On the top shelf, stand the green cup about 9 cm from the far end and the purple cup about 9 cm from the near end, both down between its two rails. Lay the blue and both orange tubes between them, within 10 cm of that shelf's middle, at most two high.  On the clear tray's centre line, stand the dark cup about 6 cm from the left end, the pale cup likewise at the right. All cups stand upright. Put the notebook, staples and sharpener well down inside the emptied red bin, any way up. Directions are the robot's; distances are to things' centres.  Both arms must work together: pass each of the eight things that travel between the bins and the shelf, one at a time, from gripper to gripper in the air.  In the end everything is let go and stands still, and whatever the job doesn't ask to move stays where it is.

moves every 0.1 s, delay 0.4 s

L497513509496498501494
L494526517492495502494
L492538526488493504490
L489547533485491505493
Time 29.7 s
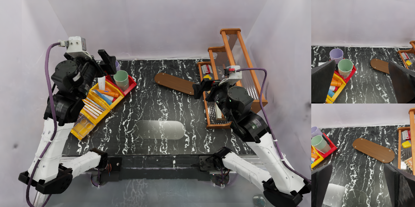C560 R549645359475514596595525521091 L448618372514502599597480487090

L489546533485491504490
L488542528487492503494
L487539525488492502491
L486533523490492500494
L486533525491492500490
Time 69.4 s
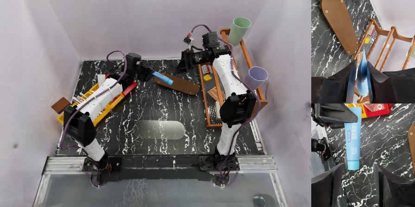C560 R521667395410541515538556574053 L493676402534557575540419543014

R498502495497498501500
R500503497
R500503498
R500503500
hold
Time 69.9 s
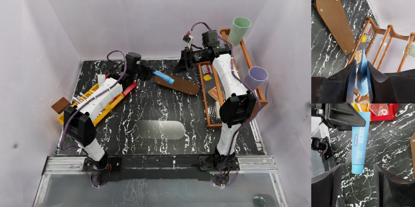C560 R519663394408537512532553578053 L494675402536555575539418542014

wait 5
R493509502502505497500
R486516504504509495500
R480523499504509495500
R479514496507508496500
R484505496509506498500
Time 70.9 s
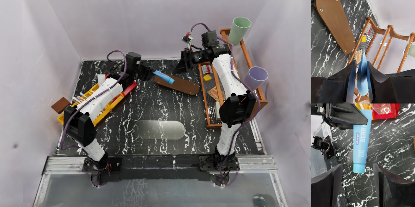C560 R519664393408537511531555577053 L494675402536555575539418542014

R488503496509504499500
R494498500508504500500
R499495503507504500500
R502490505507504500500
R503487505507504500500
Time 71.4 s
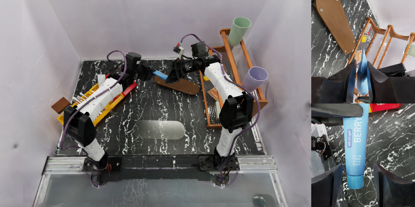C560 R511677389410543511536557574053 L494675402536555575539418542014

R504488503506504500500
R504488502505503500500
R503489501505503500500
R503492501504502500500
R502497502502501500460
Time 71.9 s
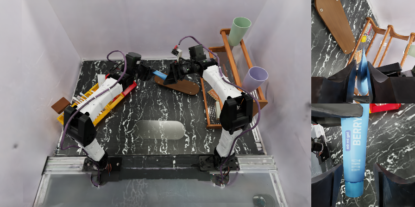C560 R509679388410543512537556575053 L494675402536555575539418542014

R501502502500501499460
R501505502498500499460
R500504501498500500472
R500504500498500500472
R500504500498500500472
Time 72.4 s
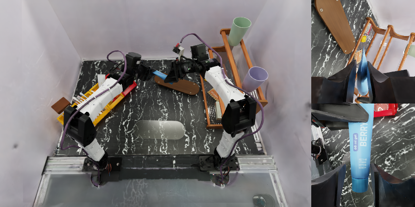C560 R510675389411541518539551577036 L494675402536555575539418542014

R500504500
R500504500
R499504500 L499501500499500500522
R499504500 L499501500500500500522
R499504500 L499501500500500500520
R500503500
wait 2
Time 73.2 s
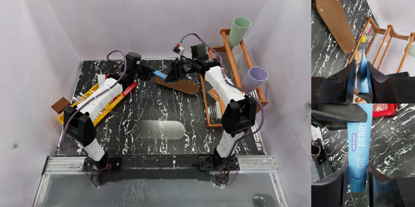C560 R510675389411542518539551577029 L494675402536555575539418542015

hold
L492497486498500501500
L485493473496499503500
L466498463489495507500
L450504460483492512500
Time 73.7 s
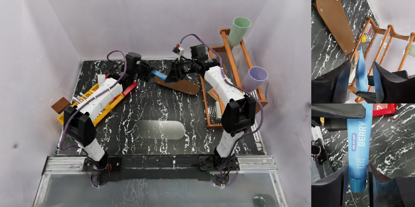C560 R510676389411542518539552576029 L494675402536556575539418542035

R517495506502506494490 L440521471478488516500
R534491512504512489490 L434536483474484518500
R549481518508518485490 L438537494476483518500
R559466524514520484490 L446534497479485516500
R557457522518519484490 L450535499479486515500
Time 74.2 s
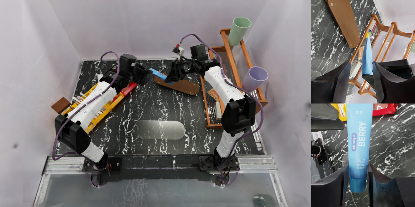C560 R510676389411542517540552575029 L487672392532562572542423548035

R553453517520516485490 L449535500479485515500
R551452513520514484490 L449532502480485514505
R552453513520514483490 L451530502481486514505
R554455513520515483490 L452529502482486513506
R555457512519515483490 L453528502482487513500
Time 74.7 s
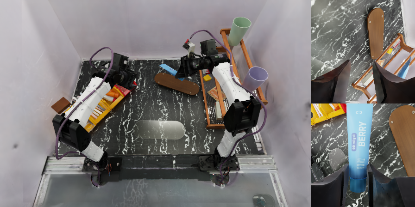C560 R526674396424555535561542567029 L468681390510580559543443570035

R556458510518515483490 L451528503482486512500
R557455510519515483490 L450529504482486512500
R557456509518516483490 L451528504482486512500
R558457507517516484490 L452527503483487511500
R559458505515517485490 L454526502483488510506
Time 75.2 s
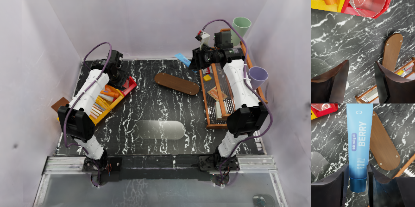C560 R543664402441560554577520561029 L453690393492590543537462585041

R560459503514518486490 L455525501484488509506
R560462501512519488490 L453526502483488509505
R558466500511520490490 L451529503483488509500
R562471497508522494490 L456527502485489508500
R567476495507525497490 L461524500486490506500
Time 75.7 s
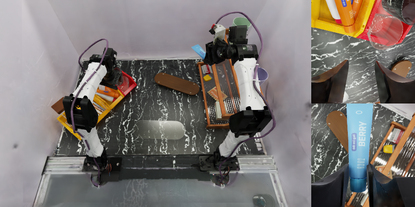C560 R563657406462561570588501547029 L439699397480594527527479594044

R570481492505527500490 L473515495489493505500
R569486490504528503490 L483507494492496504500
R556488490503523503490 L488505491493497504500
R544491491503518502490 L490504490493498504500
R526490494503512500490 L490504491494498504500
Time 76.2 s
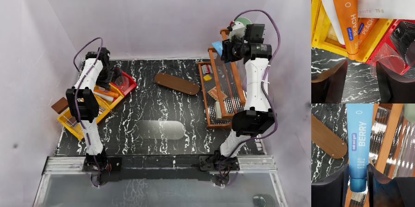C560 R585656407484562577597494525029 L426708402473595514517490598047

R514490497503507499490 L490504491494498504500
R507489498504505499490 L491504492494498503500
R505489499504504498490 L493504494495498502500
R505489499504504498490 L495503495497498501500
R506487499504503498490 L498502497
